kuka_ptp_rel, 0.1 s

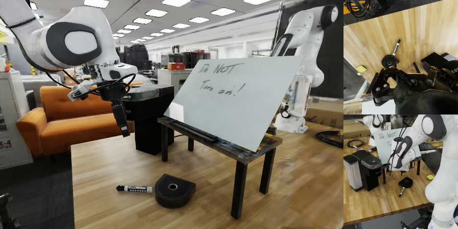R joints -12 2 8 -147 -10 161 37, 504 -31 203, 20 -6 -98, 53 85 6, 88. Camera 195 -475 405, 75 60 -28, 63 -78 0

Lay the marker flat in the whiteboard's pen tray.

PTP_REL {A1 0.15, A2 1.68, A3 -0.46, A4 1.26, A5 -0.28, A6 -1.06, A7 1.35}
GRIP(88.2)
